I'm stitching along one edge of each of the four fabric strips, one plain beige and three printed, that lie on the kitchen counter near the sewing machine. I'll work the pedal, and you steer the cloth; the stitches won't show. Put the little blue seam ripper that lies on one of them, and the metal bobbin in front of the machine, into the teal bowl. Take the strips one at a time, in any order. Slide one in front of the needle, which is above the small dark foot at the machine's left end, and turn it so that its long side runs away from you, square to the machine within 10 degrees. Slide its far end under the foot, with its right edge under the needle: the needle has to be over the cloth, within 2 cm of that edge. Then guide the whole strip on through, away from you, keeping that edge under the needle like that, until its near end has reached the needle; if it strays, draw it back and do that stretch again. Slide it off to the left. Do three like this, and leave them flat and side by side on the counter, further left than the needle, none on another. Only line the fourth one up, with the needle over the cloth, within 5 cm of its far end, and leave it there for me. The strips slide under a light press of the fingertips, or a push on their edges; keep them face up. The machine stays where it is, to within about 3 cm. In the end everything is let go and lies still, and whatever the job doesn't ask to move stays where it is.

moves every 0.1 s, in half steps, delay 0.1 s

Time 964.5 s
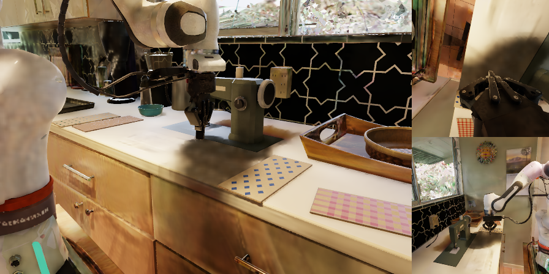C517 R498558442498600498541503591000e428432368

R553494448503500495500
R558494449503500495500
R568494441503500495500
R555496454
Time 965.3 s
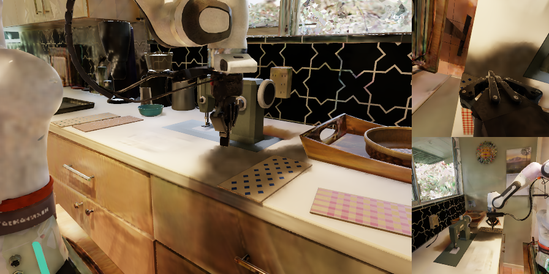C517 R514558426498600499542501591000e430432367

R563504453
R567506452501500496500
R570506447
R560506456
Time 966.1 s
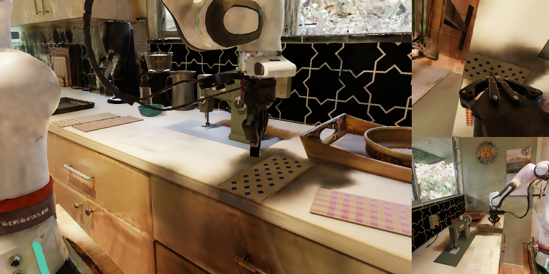C517 R530559412500600498541502591000e435433371

R532516482504504499500
R524510489
R517512495
R512514498
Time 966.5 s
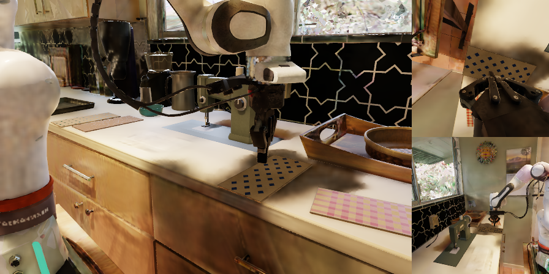C517 R533561409499600497542503591000e438434374

R510516499
R508520500
R508520498
R508514498
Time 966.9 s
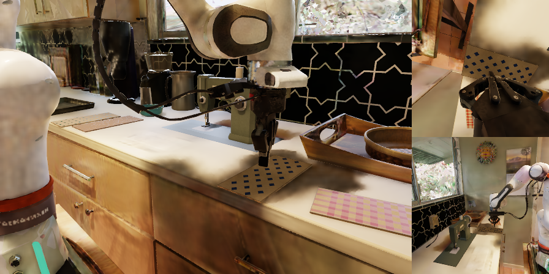C517 R534564409499600497542503591000e439434375

R506508498
R506504500
R504500501506500498500
R504500501506500498500
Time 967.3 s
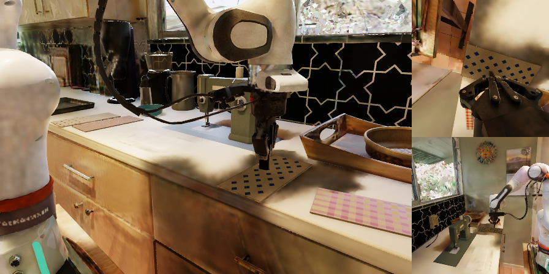C517 R534565409499600497542503591000e440434377

R504500501505502496500
hold
hold
R494502502
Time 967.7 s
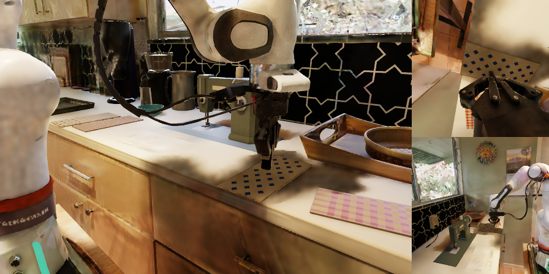C517 R536565408501600499543501590000e440434376

R492502502
R495500504
R495498504
R496498501
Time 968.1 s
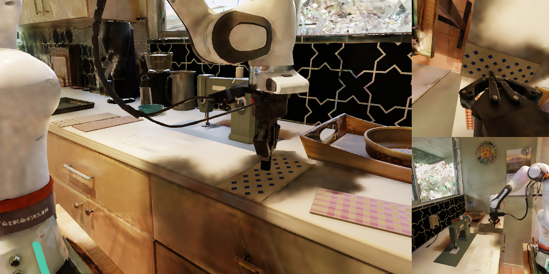C517 R535565409501600499543501590000e440434376

hold
hold
R498496501
R498496501
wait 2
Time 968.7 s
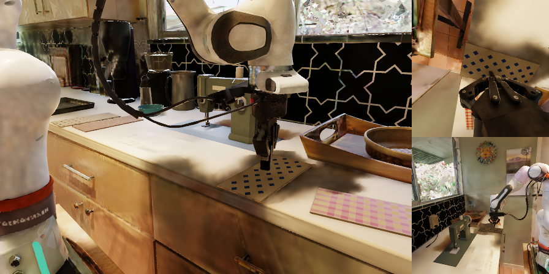C517 R535565409501600499543500590000e440434376

hold
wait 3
R501514498
R501532496500498500500
R500546494
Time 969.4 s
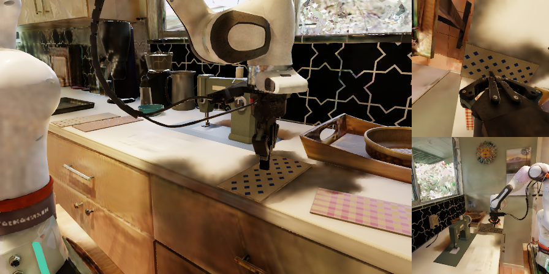C517 R535565409501600500543500590000e440434376

R503556491
R506558492
R510554493
R511544496
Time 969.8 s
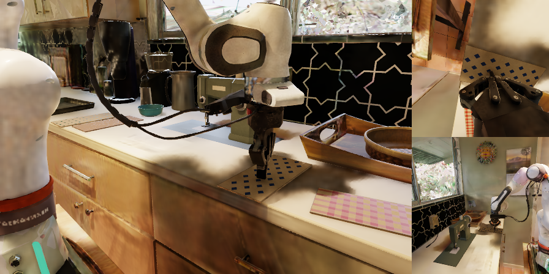C517 R533571408501600501543498590000e442435378

R511538496
R509538495494498502500
R508536493494498502500
R500536500492498502500
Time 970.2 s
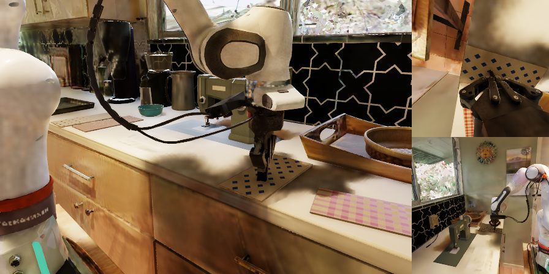C517 R534572408501600503543497590000e442435379

R494534508492496500500
R479534521492496500500
R465532536492496500500
R448530547492496502500
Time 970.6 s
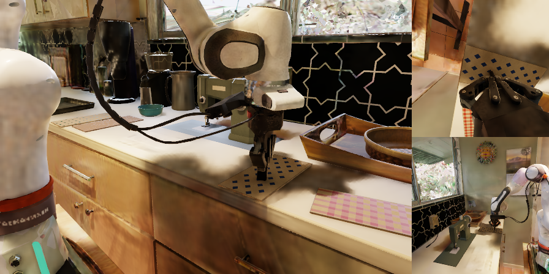C517 R534572410502600503542496591000e442435379

R433528554492496502500
R423528555493498504500
R418528552493498504500
R419530548493498504500
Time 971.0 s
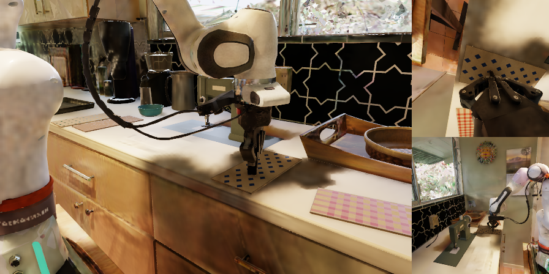C517 R528572418502600503540497592000e440435379

R418526546493498504500
R418528546493500504500
R417528544492500502500
R419528544492500502500
